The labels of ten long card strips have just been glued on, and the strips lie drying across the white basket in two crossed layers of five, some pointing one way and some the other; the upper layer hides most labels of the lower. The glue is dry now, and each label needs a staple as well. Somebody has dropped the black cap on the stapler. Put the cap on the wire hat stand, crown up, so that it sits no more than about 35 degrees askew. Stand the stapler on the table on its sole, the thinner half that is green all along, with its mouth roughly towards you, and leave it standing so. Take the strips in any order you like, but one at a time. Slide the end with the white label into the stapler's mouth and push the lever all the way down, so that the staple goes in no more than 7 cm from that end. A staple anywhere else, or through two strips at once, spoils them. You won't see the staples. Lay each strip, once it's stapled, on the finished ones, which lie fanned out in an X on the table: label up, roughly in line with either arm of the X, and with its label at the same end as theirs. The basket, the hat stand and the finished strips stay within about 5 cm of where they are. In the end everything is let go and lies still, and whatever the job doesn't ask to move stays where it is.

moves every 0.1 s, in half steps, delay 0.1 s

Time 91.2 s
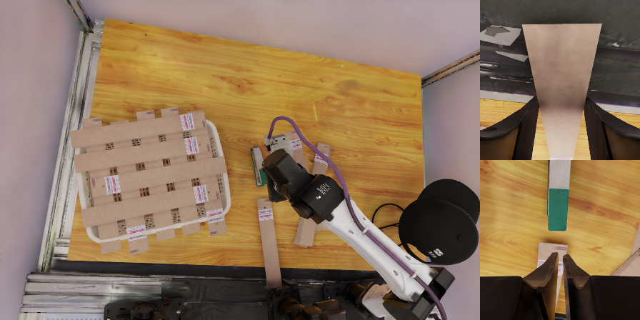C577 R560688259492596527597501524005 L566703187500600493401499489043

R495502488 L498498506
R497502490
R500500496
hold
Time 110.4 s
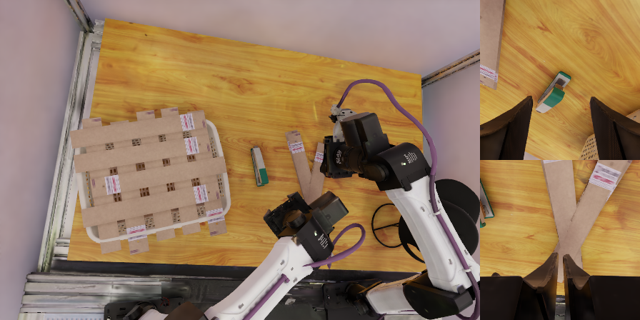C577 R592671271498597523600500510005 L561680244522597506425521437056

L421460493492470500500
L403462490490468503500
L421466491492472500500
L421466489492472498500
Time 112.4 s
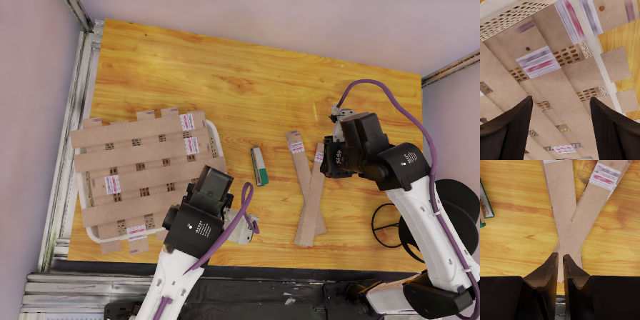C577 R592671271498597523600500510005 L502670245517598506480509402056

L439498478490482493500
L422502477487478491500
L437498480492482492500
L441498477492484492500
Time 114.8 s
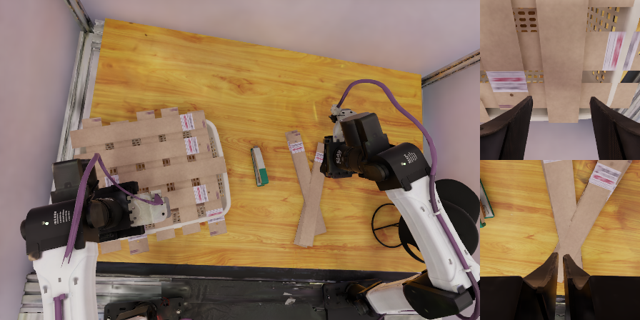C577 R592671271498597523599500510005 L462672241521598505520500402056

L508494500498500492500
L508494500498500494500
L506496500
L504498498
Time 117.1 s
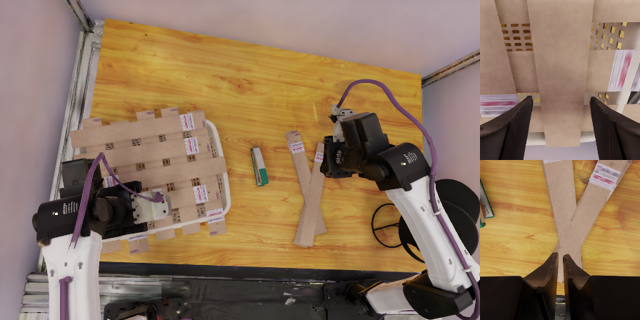C577 R592671271498597523599500510005 L464680241525597502520497402056

L504510496
L504510496
L502506496
hold
hold
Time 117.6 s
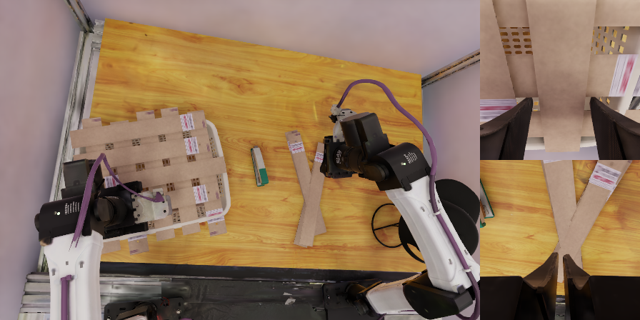C577 R592671271498597523599500510005 L464682241525597503520498402056

hold
hold
hold
hold
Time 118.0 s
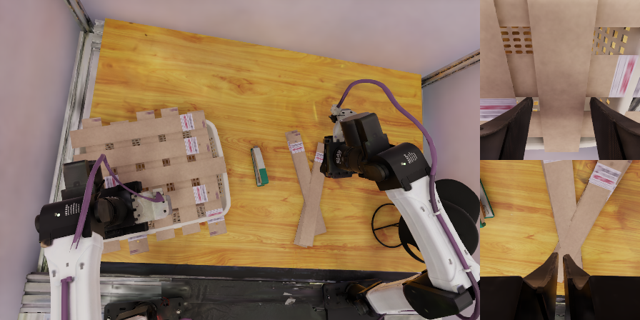C577 R592671271498597523599500510005 L464682241525597504521498402056

L500498498500500502460
L500498498500500502460
L500498498500500502460
L498500500500500502460
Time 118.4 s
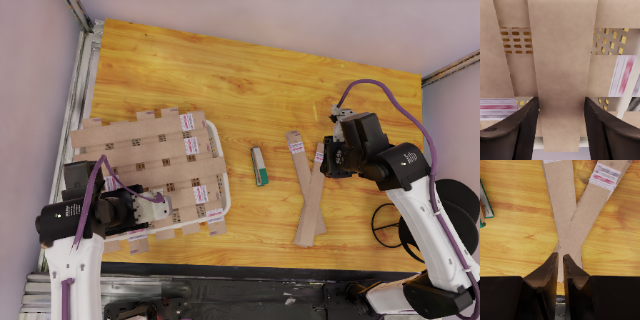C577 R592671271498597523599500510005 L464681241525597504521499402043

L498502500500500502460
L498502500500500500460
L498478500
L498454500
L519438491500492500490
L539428484502484502490
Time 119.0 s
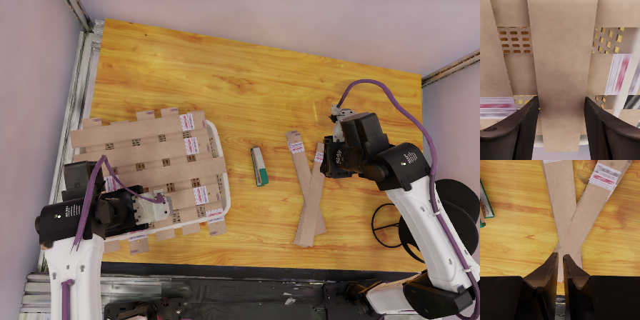C577 R592671271498597523599500510005 L464680241524597503521498402043

L564442468500474500490
L578456459500466500490
L579472455498460498490
L579490451494456498490
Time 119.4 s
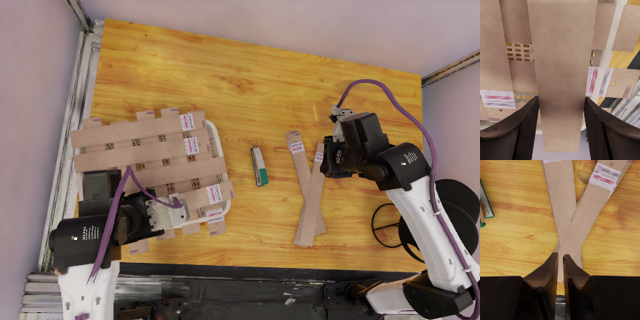C577 R592672271498597523599500510005 L476670236523597509530502405043

L577498453494454498490
L578498459496452500490
L551498479498460500490
L551496483500460500490
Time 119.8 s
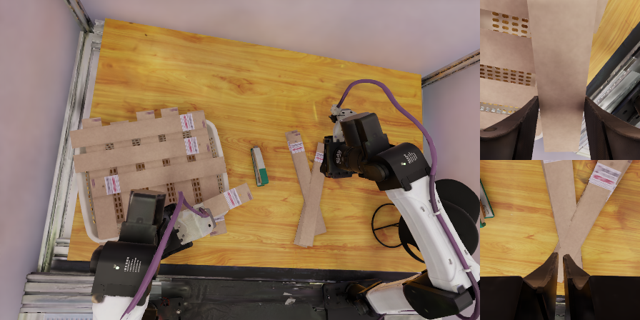C577 R592672271498597523599500510005 L489669227521597509544499410043

L555498483500458500490
L571500476502456500490
L582498471504456500490
L581498473504450500490
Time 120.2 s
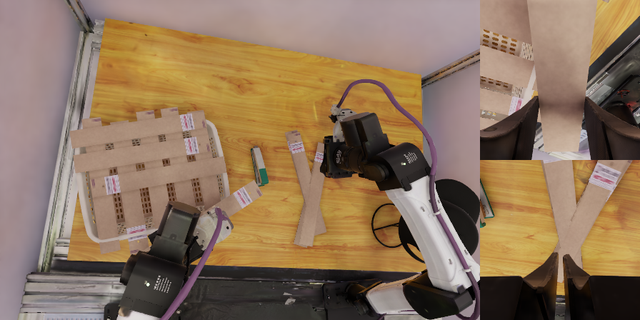C577 R592672271498597523599500510005 L499669222519598511556499417043

L579498477504448500490
L581502479504446500490
L583502479504446498490
L585504481504446498490
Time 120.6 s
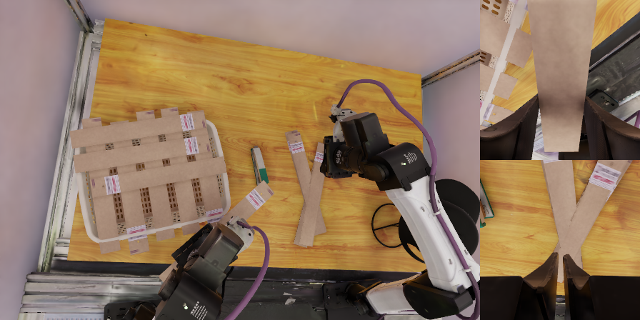C577 R592672271498597523599500510005 L511668214515598515570500428043

L587506483504446498490
L591506487506446498490
L594500490508446496490
L598502494510446493490
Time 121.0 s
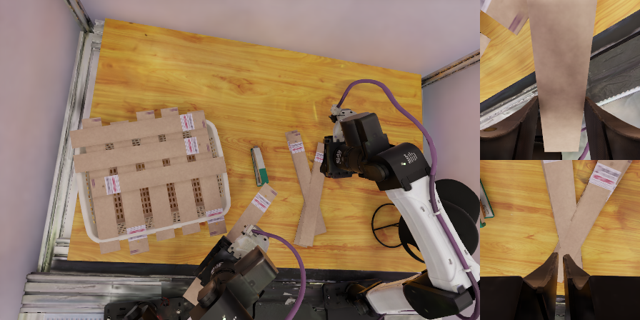C577 R592672271498597523599500510005 L521671208510598515580501441043

L600508492510446493490
L598514492510448493490
R488508495 L596522490510450495490
R475514487500498502500 L596528490510450493490
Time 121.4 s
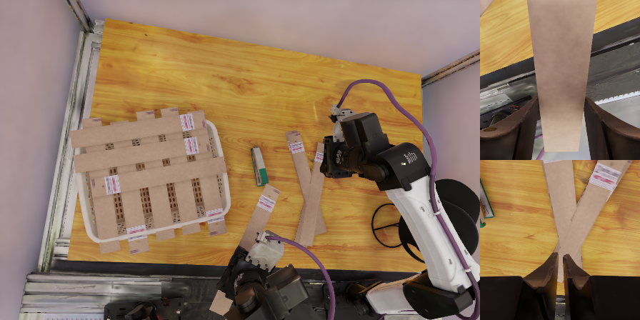C577 R592672271498597523599500510005 L533674202505598517590503457043

R463520482500496502500 L595534488510452493490
R445524479502494502500 L595540488508452494490
R429522478506492504500 L595544488508454492490
R420524477508492506500 L595546488508454492490
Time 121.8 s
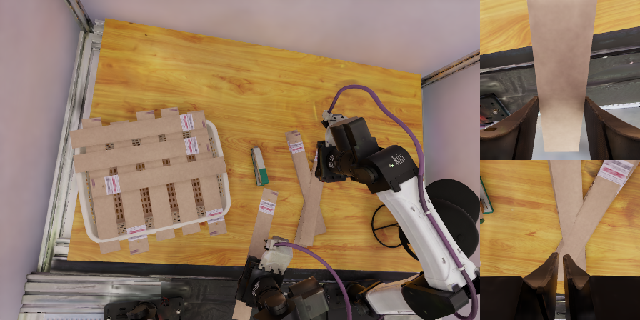C577 R588676267498598520599499512005 L544680196500598518597505475043

R443516487508496506500 L574530500510464491490
R443516489510498505500 L574530498510466491490
R437518488512498505500 L576534496510464491490
R427524480510496505500 L584544491508464494490
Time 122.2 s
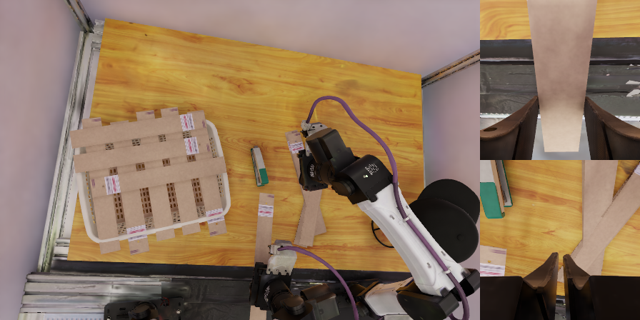C577 R579680263496598519598500517005 L552687192497598519600504491043

R422524477510494503500 L574550494506468496490
R429520484510496503500 L558544503506474496490
R443522491510500503500 L545534509508480494490
R458524496508502502500 L541524512508486494490
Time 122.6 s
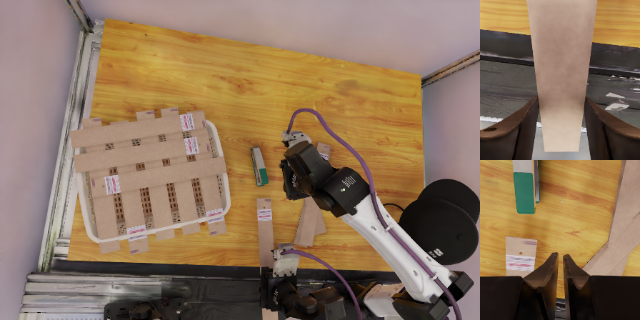C577 R569683258493598521597502522005 L559694189494598519600505504043

R468526498506502500500 L539522512508490494490
R470522500506502498500 L531524514506492498490
R474520500506502498500 L525524517506494498490
R476518499506502498500 L523524519506496498490
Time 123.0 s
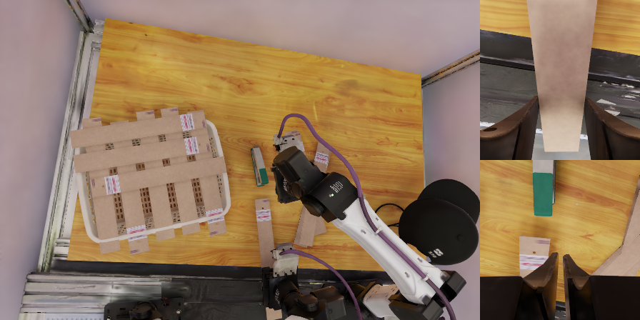C577 R564686257492597522597503523005 L562698189495598519600504509043

R478516499 L519524519506498498490
R480516499506500500500 L515526519506498500490
R480516499 L511532519506498502490
R484516499 L505530518506498502490
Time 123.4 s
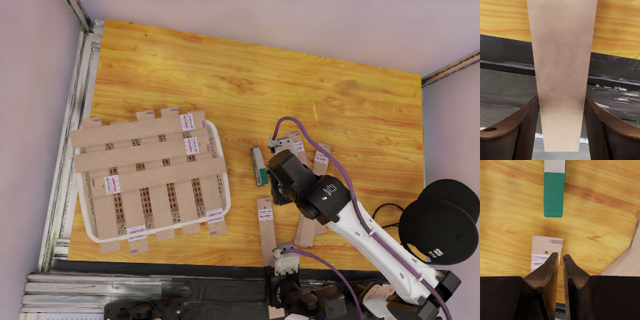C577 R561687256492597522597503524005 L564699189497598519600501509043

R486512503 L503526516506498504490
R490510505 L499522516506498504490
R492510504 L499518516506498504490
R494510504 L499518516504498504490
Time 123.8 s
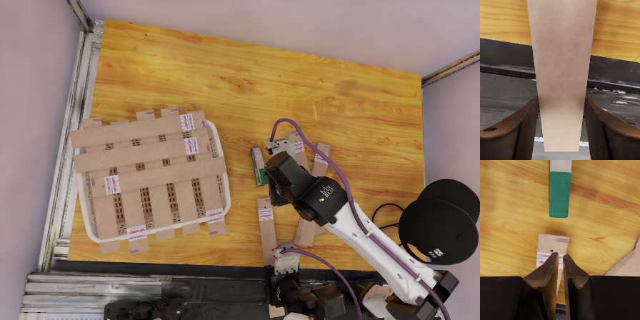C577 R560688255491597523597503524005 L565700189498598519600500510043

R494508504 L497518516504498506490
R494508504 L497516514504498506490
R496506502 L499512510
L500504508
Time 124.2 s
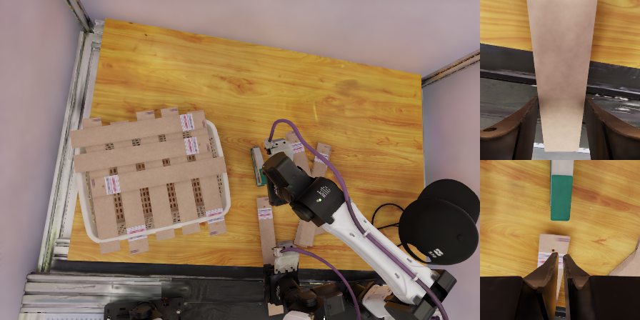C577 R560689256492597524597502524005 L564702190496598521600502510043

L502496506
L504496504
L504496502
L504496502
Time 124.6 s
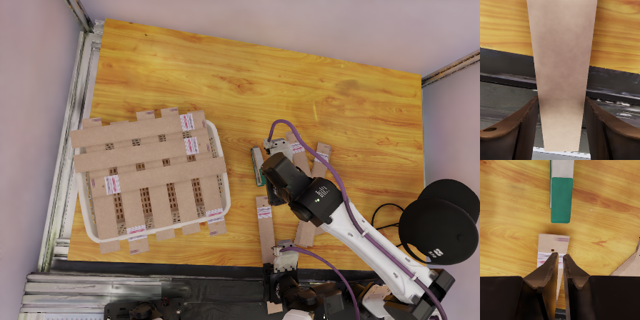C577 R560689256492597525597502523005 L564703191495597522599503510043

L504496500
L504496500
L504496500
L504496500
L504496500
L504496500
L504496500
L504496500
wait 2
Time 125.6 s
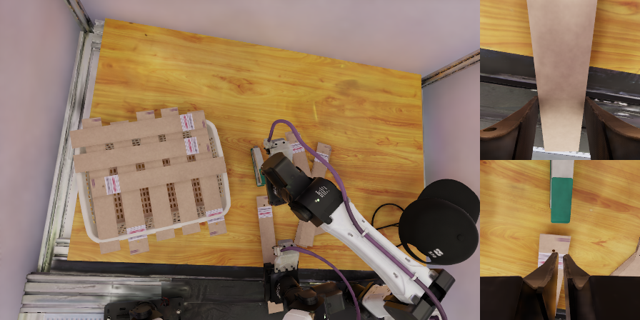C577 R560689256492597525597502523005 L565702191496597522599502510043

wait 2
R497500518 L497500514
R492502535 L496498530
R492500535 L498498528
R489496543 L498500526
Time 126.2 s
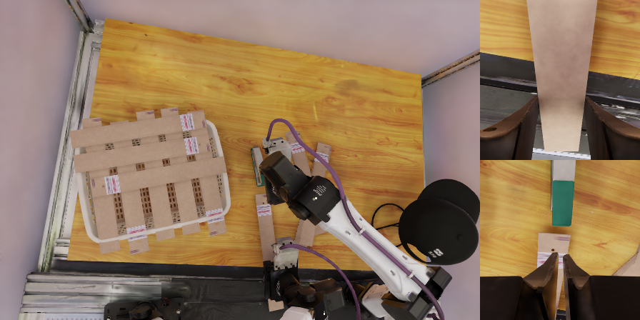C577 R559690257493597524597501523005 L565702193495597522599502512043

R494490540 L499504518500506500490
R493486545 L499506516500508500490
R494490534 L499506514500508500490
R498492526 L499508512500506500490
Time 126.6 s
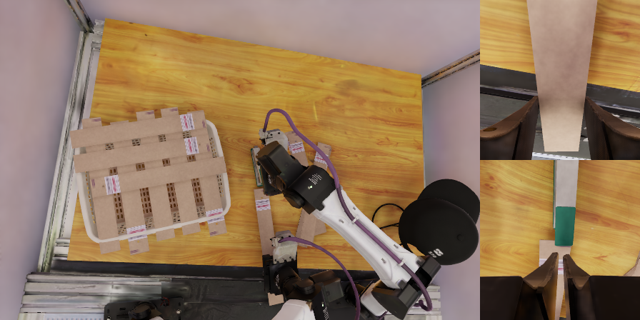C577 R557691263493597525597501522005 L564702197496597522599501513043

R497492522 L498510508498506502490
R495490524 L498512506498506502490
R496490526 L498514508498506502490
R498492526 L498514508498506502490
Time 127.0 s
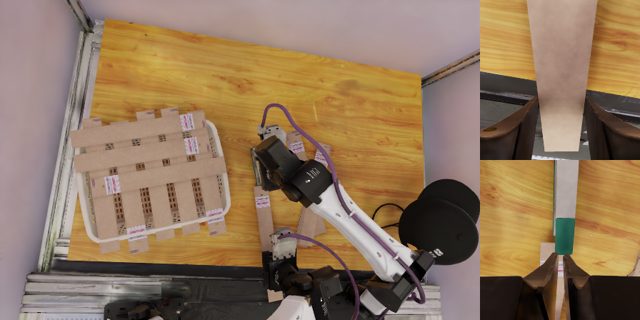C577 R556691265493597525597501523005 L564702199496597522599502513043

R497492524 L500512506500506500490
R499490518 L500510502500506500490
R499490512 L500510500498506500490
R500488508 L498510498498506502490
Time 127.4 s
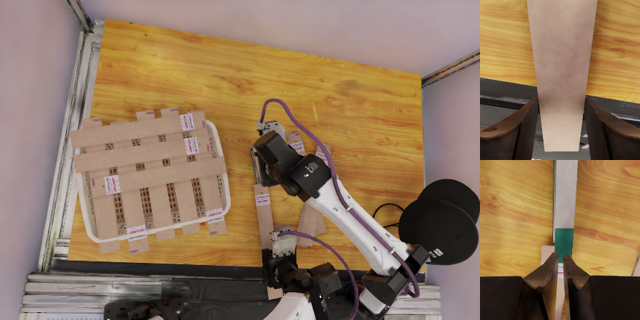C577 R556691268494597525597501522005 L564703200496597522599501513043

R498488508 L496510496498506502490
R498488508 L496510496
R498488508 L496508496
R498490508 L496506496
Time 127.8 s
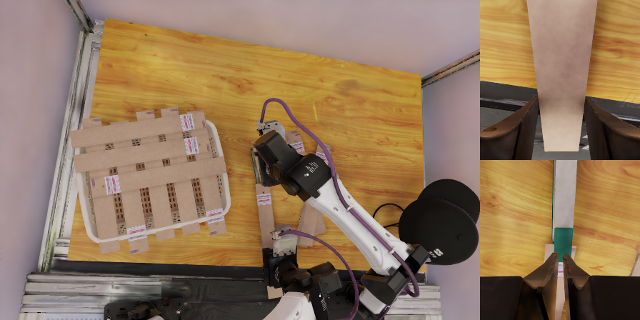C577 R556691268493597525597501523005 L565703200497597522599501511043

R500496504 L494506494
L494506494
L494504496
L494504496
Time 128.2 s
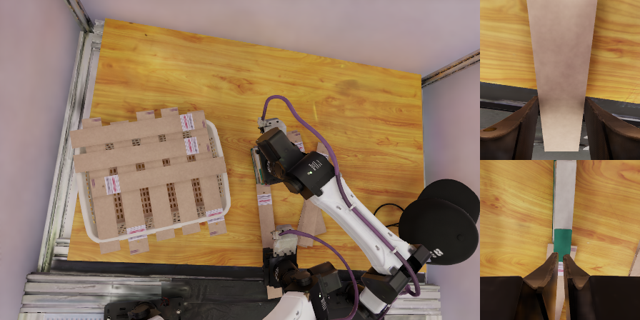C577 R556690269492597525597502523005 L565704200497598522600501510043

L496502498
hold
hold
hold
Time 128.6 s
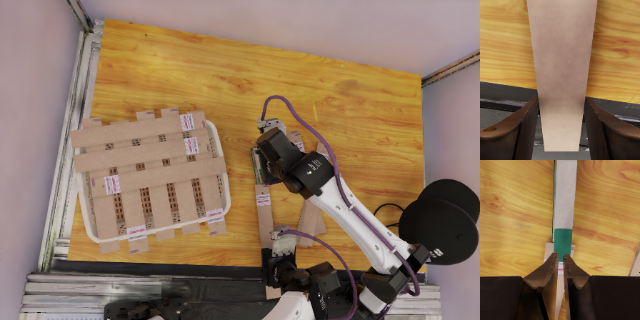C577 R556690269492597524597502524005 L564704200496598521600502510043

hold
R500504500 L499498512
R500508500 L499496522
R502512500 L496498536
R502516502 L498496542
R502516502 L502496534
R502520500 L508496530
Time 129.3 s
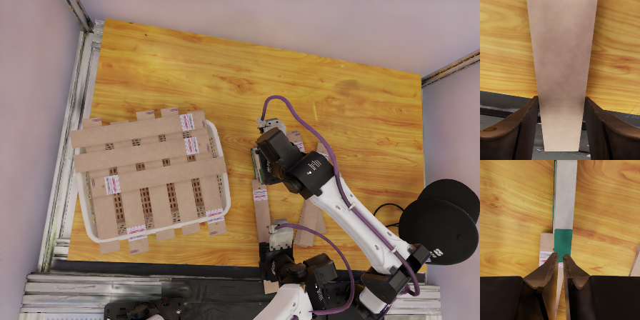C577 R556690269492597524597502524005 L562705204494598521599503511043

R504520500 L512494527
R504520500 L514494529
R504518502 L514492531
R502514502 L518490525502502494490
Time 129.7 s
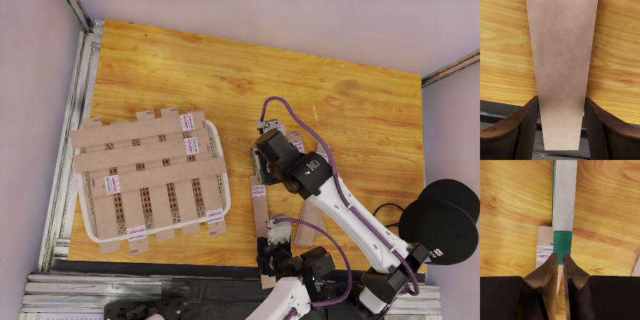C577 R556692269492597524597502524005 L561706207493598520599505510043

R502512502 L517492521504502494490
R502510502 L519496521506502494490
R502510502 L519502521508500496490
R502510502 L517502521508500496490
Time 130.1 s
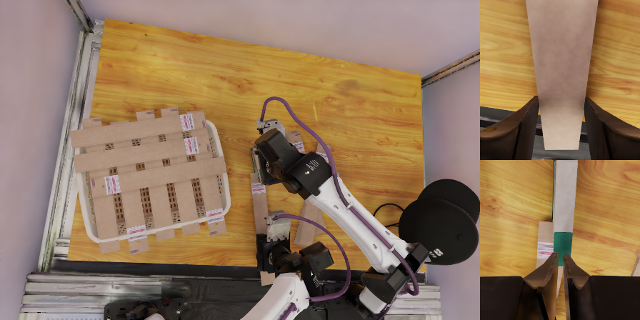C577 R556692269492597524597502524005 L561706209494598520599504510043

R502510502 L515500519506500496490
R504506500 L515496517506500496490
L515496517506500496490
L515496517506500496490
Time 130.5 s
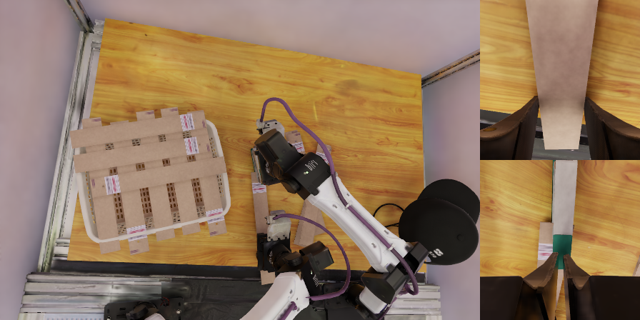C577 R557693269492597524597502524005 L561707209494598521599504510043

L515496517506500496490
R498496502 L515496515506500496490
R498496500 L515496515506498496490
R500496500 L515496517506498496490
R500496500 L515496517506498496490
R500496500 L515496517506498496490
R500496500 L515496515506498496490
R500496500 L513496515506500496490
R500496500 L511496511
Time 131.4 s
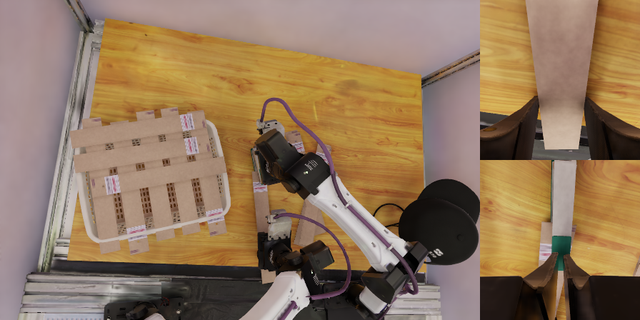C577 R557694269492597524597502524005 L562707210495598522600503509043

L504496506
L502496504
hold
hold
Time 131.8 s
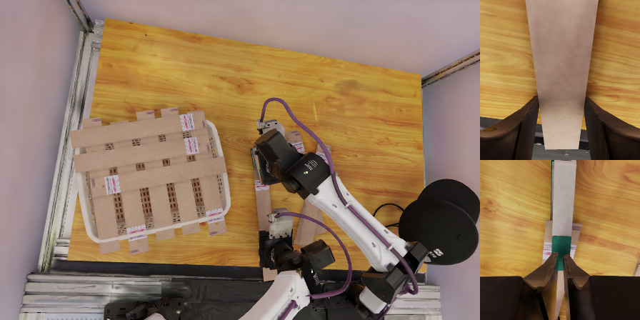C577 R557694269492597524597502524005 L563707211496597523600502509043

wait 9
R500506498
R502520498
R502534494
R504546494
R504554492
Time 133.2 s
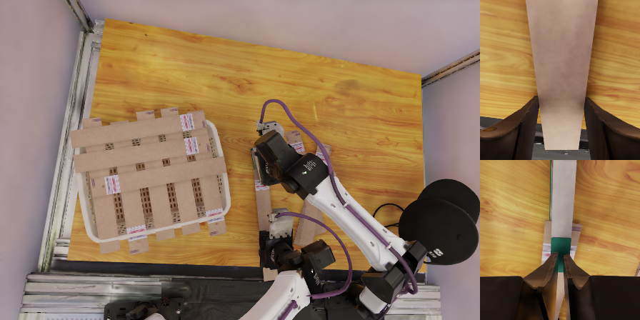C577 R557696268492597524597502524005 L563706211496597523600502509043

R506564492
R506572492
R506568496
R508578494498502494500
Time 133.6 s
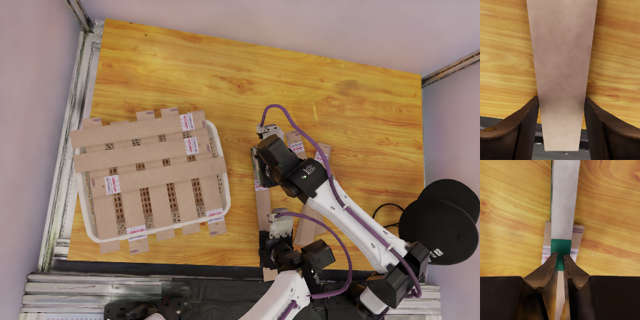C577 R557699268489596526597505524005 L563706211496597523600502509043

R508588494496502492500
R510598493496502492500
R510610493495502490500
R510620491493502490500
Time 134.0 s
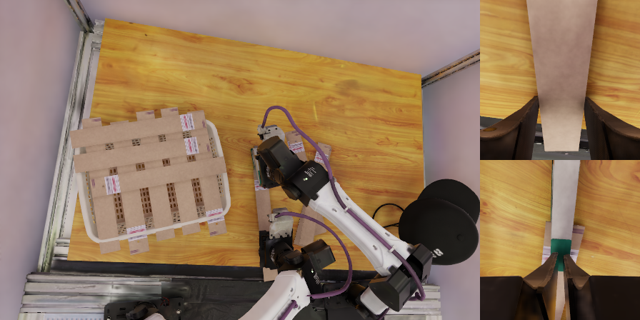C577 R557699268488595527597506524005 L563706211496597523600502509043

R510628491493502488500
R510632493491502488500
R510634493491502488500
R510636495491502488500
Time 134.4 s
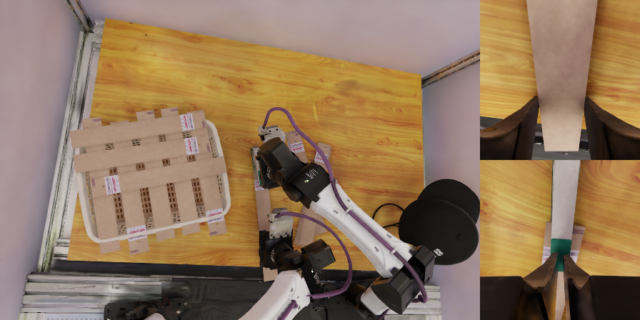C577 R557699268487595528597506524005 L563706211496597523600502509043

R510638495491502488500
R510640495491502486500
R510642495491502486500
R510644497489502487500
R508646498491502486500
R508648498491502486500
R508646500491502488500
R508648500491502488500
R508648500491502488500
R508650502491502488500
R506648502491502488500
R506648502491502488500
R506648504493502488500
R506650504493502488500
R506652504493502488500
R500500500500500500500
hold
R502514498
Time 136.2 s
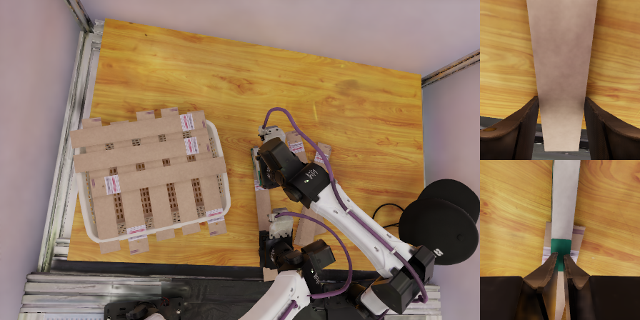C577 R557699268487595528597506524005 L563706211496597523600502509043

R502518498
R502518498
R502518498
R502520498
R502496498494500492500
R504474500489502487500
R528460506489504485500
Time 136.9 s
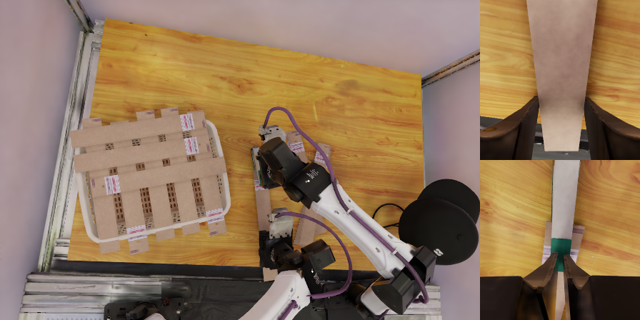C577 R557695268487595529597506524005 L563706212496597524600502510043

R555470509487508485500
R570496500485508483500
R583494509487510485500
R579480519493508490500 L502500496
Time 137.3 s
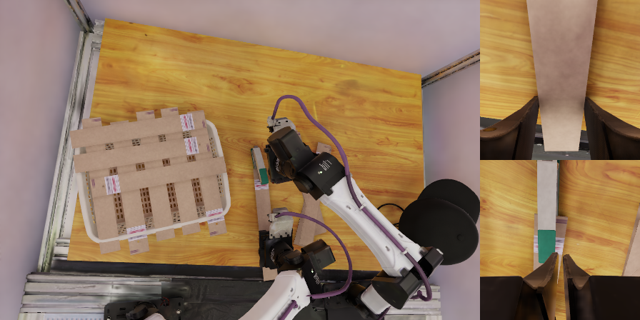C577 R563690270491596525598503521005 L563706212496597524600502510043

R563474520498506494500
R567466522500506496500 L503496480
R570454526502506498500 L504492464496500500490
R555454521 L504492464
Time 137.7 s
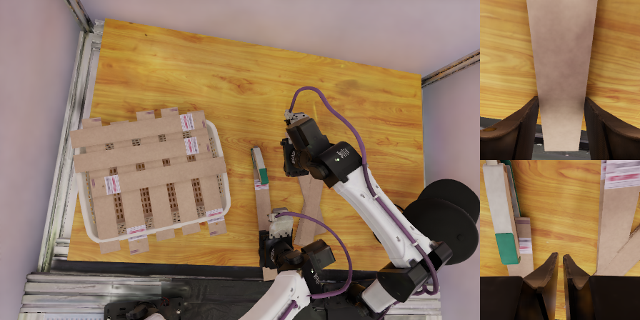C577 R574690273496598522599500516005 L563706211496597524600502509043

R560448525504506502500 L511488443494498498490
R562448524502506502500 L516488429494496498490
R545458515 L512490439494496498490
R549458517500504502500 L524486432494496498490
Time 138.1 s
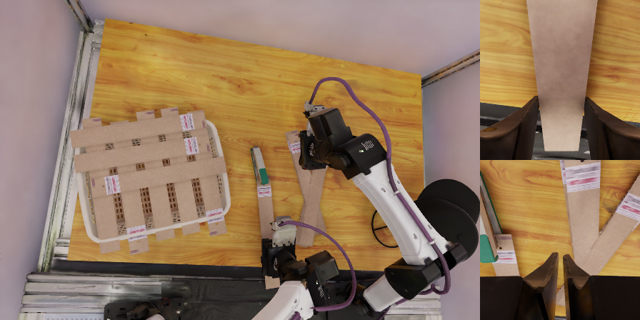C577 R585683279498597523599500510005 L565705203496597523600502508043

R551462513500504502500 L536480432494494498490
R539464510 L533480446494494498490
R541466512 L554478467496494496490
R541466514500502502500 L561486488494492500490
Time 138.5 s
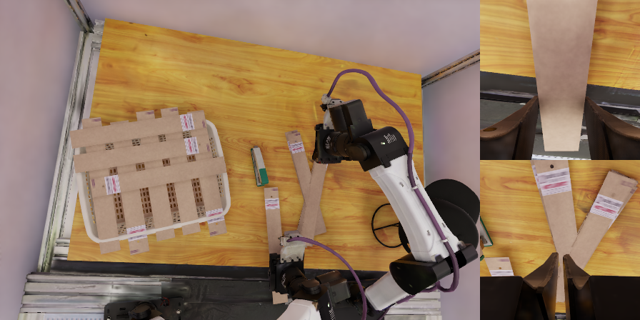C577 R592681281499598522600500508005 L569701196499597523600500507043

R531466512 L556494499494492502490
R529470512502502502500 L548506525496492500490
R528480506 L529516546496490500490
R528484504498502500500 L528514568498488496490
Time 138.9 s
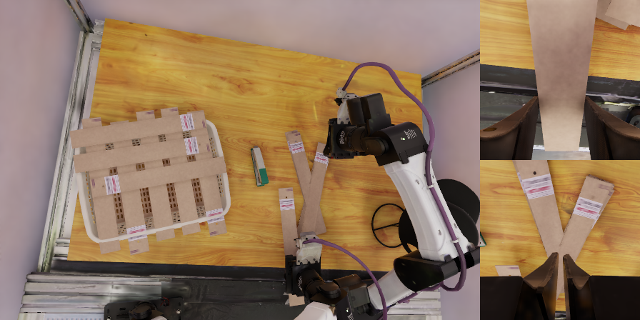C577 R598676283499597523600500506005 L579697198503597524599495509043

R518486505 L524516559498492496490
R516488507 L526516561498494494490
R512494505 L536516562500496492490
R514494505498500500500 L549514575499496486490
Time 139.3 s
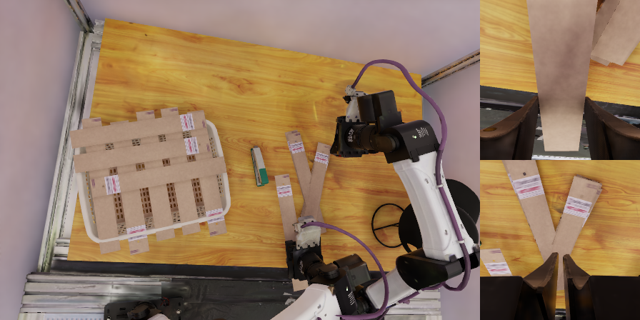C577 R602674284499597524600500505005 L581696207503597524598493516043

R512498505 L544516562499498488490
R510500505 L540518570499496488490
R508504506 L544516570501498486490
R506504506496500500500 L555514579501496484490
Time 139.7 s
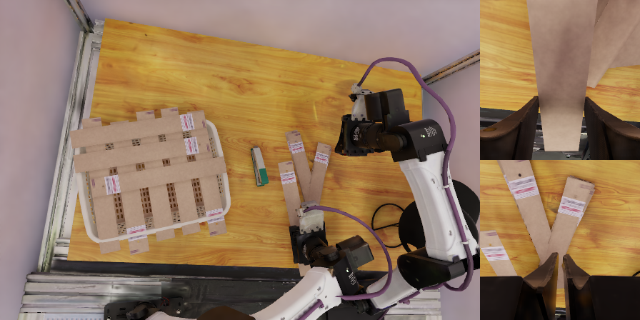C577 R604672285499597525600500504005 L585695218508596526597487519043

R504508504 L546518565501498486490
R504510504 L544516570501496486490
R504516504494502500500 L544518572501498486490
R504516506494502500500 L553514577503498484490
